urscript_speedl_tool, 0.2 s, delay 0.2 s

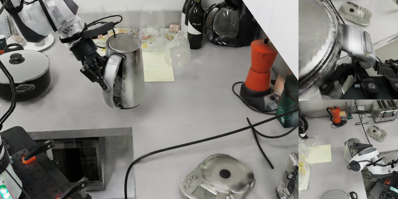R -126 693 1000, 55 72 -42, -39 -22 -89, 34. Camera 911, 0 60 80, 100 0 0

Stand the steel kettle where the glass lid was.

speedl(in_tool([-0.088, -0.002, -0.071, -0.07, -0.03, 0.08]), a=5)
rq_move(255)
